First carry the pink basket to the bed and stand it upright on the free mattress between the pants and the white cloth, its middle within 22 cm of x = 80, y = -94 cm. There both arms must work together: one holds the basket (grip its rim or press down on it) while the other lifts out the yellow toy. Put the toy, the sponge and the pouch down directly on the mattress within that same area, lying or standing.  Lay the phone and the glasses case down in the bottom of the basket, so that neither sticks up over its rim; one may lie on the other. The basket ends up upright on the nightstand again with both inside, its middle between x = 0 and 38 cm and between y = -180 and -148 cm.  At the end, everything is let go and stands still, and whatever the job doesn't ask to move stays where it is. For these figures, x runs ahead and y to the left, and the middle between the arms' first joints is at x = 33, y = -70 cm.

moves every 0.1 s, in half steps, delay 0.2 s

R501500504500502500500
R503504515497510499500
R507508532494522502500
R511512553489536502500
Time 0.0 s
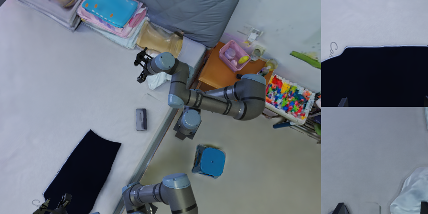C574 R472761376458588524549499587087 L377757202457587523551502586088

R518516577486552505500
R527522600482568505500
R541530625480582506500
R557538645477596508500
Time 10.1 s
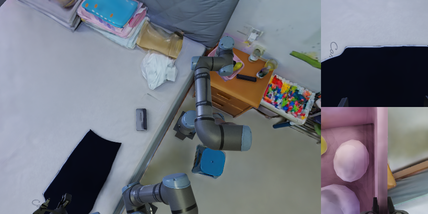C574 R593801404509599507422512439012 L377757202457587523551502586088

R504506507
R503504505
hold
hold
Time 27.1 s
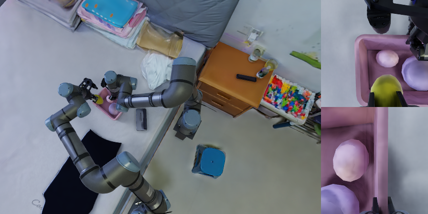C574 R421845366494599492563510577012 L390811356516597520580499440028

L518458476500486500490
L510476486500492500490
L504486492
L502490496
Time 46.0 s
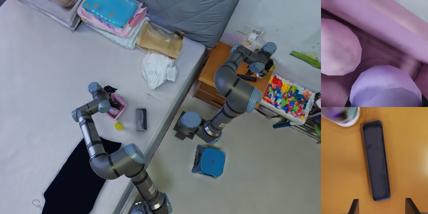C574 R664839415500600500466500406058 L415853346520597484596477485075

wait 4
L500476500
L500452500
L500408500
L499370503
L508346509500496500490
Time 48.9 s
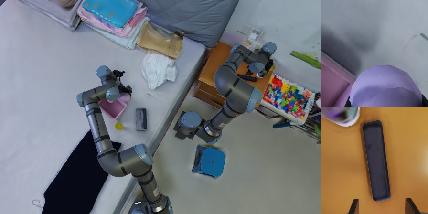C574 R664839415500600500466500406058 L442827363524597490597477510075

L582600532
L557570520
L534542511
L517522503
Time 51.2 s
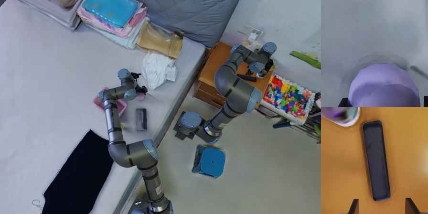C574 R664839415500600500466500406058 L461853372524597489597477510087

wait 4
L494476502
L488452503
L470412506501504502500
L455378509502506503500
L425366500507518510500
L400364491511528517500
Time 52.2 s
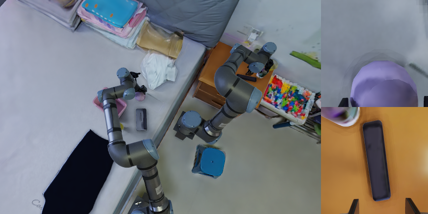C574 R664839415500600500466500406058 L460849372524597489597477510087

L378370481515536522500
L366376473517542525500
L393404478513534520500
L427434484509524513500
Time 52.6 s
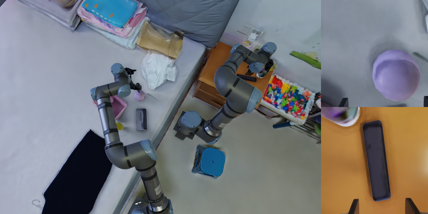C574 R664839415500600500466500406058 L449834372517598490598483499087

L457462490506514508500
L479478495502506503500
L489486498
L494490499
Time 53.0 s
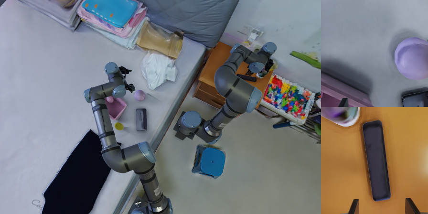C574 R664839415500600500466500406058 L439825370510599493599489487087

L497492499
L500494500
L501496502
hold
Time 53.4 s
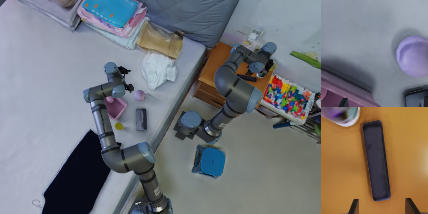C574 R664839415500600500466500406058 L437824369509599493599490486087

hold
hold
L503504501
L503504501
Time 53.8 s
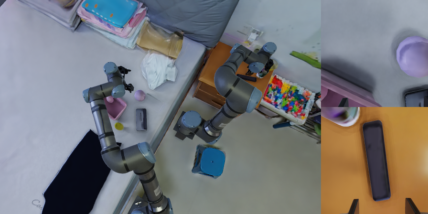C574 R664839415500600500466500406058 L437824369509599493599490486087

L503504501
L502504499
L500504500
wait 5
L494502499501502502500
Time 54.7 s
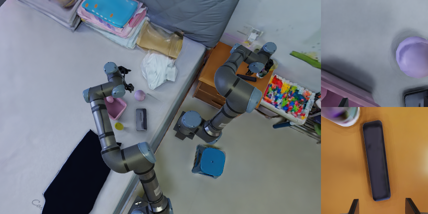C574 R664839415500600500466500406058 L438824370509599493599490487087

L479510502506510506500
L456520503511520509500
L432528503517532515500
L409534501522544521500
L392542494523552528500
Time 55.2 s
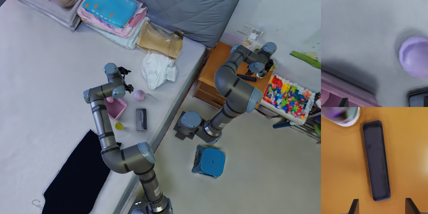C574 R664839415500600500466500406058 L437826370508599494598491484087

L382544486524558532500
L379544475524558535500
L384538468520556537500
L397532461517552536500
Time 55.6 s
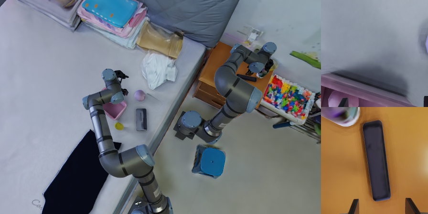C574 R664839415500600500466500406058 L424832369497600503593504463087

L413524460512544533500
L436514466510532525500
L457506476507522517500
L475500485504512509500
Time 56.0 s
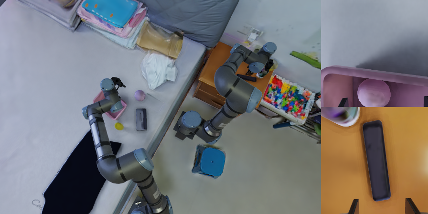C574 R664839415500600500466500406058 L411837365485598513580520444087

L486496493502506506500
L493494497
L494492499
L497492499
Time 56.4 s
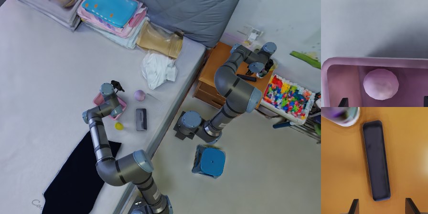C574 R664839415500600500466500406058 L407838363481597516575525439087

L498492501
L498494501
hold
hold
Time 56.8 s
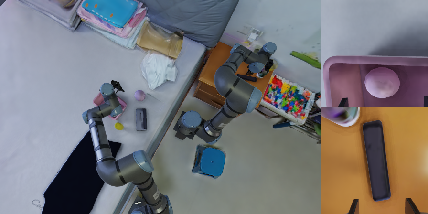C574 R664839415500600500466500406058 L407838363480597516575526439087

hold
hold
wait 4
L498514501500500500485
L497526502500500500485
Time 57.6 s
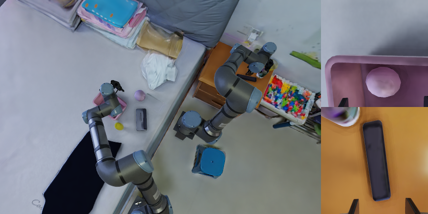C574 R664839415500600500466500406058 L407837363480597516575526439087

L493538504500500500485
L493548504
L492552506499500498493
L492550506
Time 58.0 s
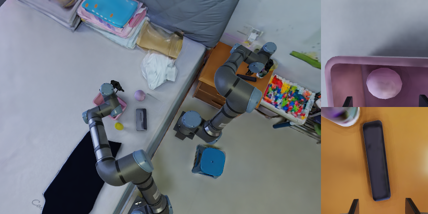C574 R664839415500600500466500406057 L406839363480597516575526439075

L492552506
L493552507
L493552507
L491552508
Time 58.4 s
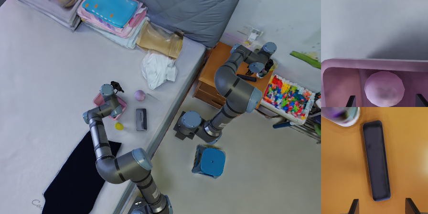C574 R664839415500600500466500406057 L405844364480597516575526439072

L491552508
L491550508
L493540507
L495532503
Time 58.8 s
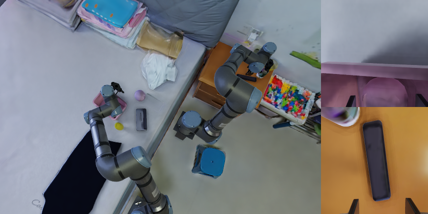C574 R664839415500600500466500406057 L404850365480597516575525439072

L497520502500500500460
L498514501500500500460
L500510500500500500460
L500508500
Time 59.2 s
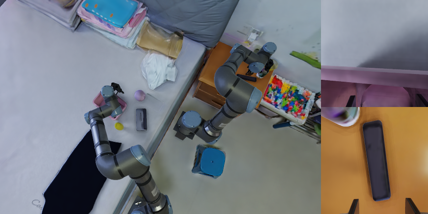C574 R664839415500600500466500406057 L403854366480597516575525439072

L500506500500500500460
L499506498500500500460
L501504497500500500460
L501504497500500500460
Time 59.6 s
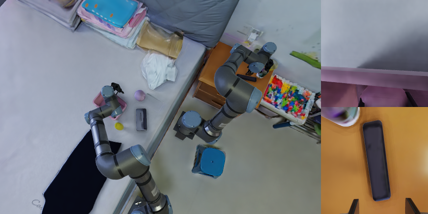C574 R664839415500600500466500406057 L403854366480597516575526439048

hold
hold
hold
hold
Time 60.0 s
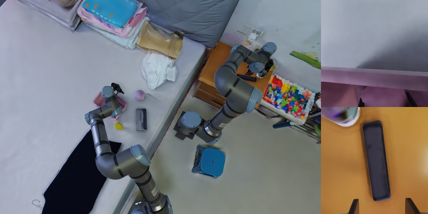C574 R664839415500600500466500406057 L403855366480597516575526439048

L500474500
L500448500
L500402500
L499360503
L510332510501506502490
L520318515501512502490
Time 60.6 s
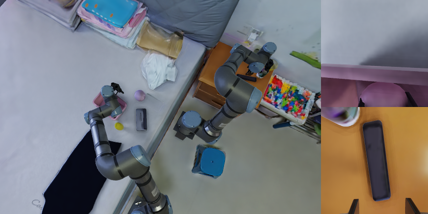C574 R664839415500600500466500406057 L404853365481597516575525439048

L519356514501512502490
L542362527501524502490
L561364536503534501490
L554394533503532501490
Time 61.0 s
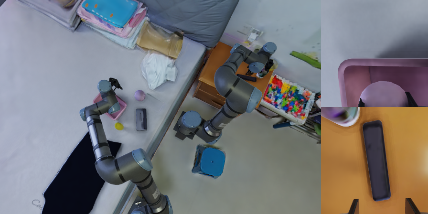C574 R664839415500600500466500406057 L405832366481597516573525436048

L542420527502524499490
L526450516500514500490
L514468510500508500490
L509478506
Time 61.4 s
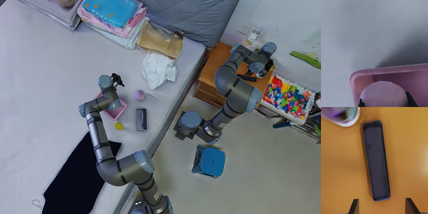C574 R664839415500600500466500406057 L411821370483597519565525428048

L505486504
L502490503
L501494502
L500496500
